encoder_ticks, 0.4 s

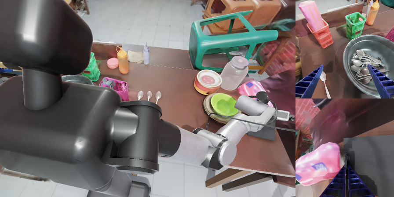R joints -16 -52 -33 -57 -23 49 -21, 348 -795 57, 38 -65 -66, -84 5 -53, 8. L joints 65 49 70 -129 126 52 137, 243 426 259, 77 -29 -57, -36 -93 -2, 103. Camera -139 -260 749, 58 10 -81, 17 -99 0
1864,1460,1678,1404,1788,2606,1806,8,2792,2609,2847,580,3478,2645,3608,103

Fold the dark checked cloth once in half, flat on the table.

1836,1462,1691,1457,1797,2568,1798,0,2792,2609,2847,580,3478,2645,3608,103
